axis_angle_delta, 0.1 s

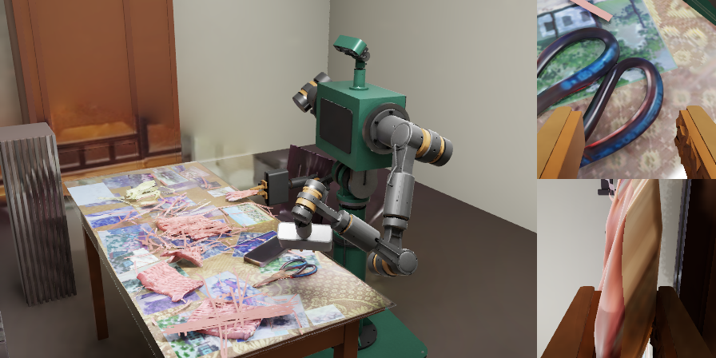R 289 -298 18, 99 12 -2, -2 -1 -100, 12. L 351 378 100, -35 -63 -70, -87 49 0, 27. Camera 942 1679 832, -32 -88 -34, -94 34 0

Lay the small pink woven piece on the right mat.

right position: -0.1 0.0 1.2; rotation: 0.09 -0.41 0.91 0.1; gripper: 0.6
left position: 0.0 0.0 0.0; rotation: 0.02 0.76 -0.65 0.1; gripper: 2.7
